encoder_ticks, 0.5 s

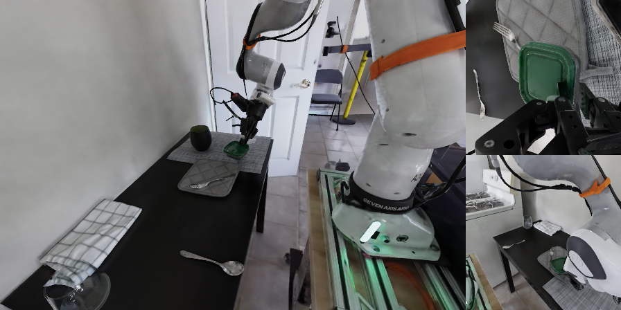R joints -18 24 -31 -126 52 109 112, 394 -242 103, 23 64 -73, -21 -70 -68, 14. Camera 212 417 479, 28 -80 -54, -95 -30 -4
1842,2324,1690,617,2642,3290,3326,14

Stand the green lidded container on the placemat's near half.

1659,2540,1692,904,2681,3145,3352,0
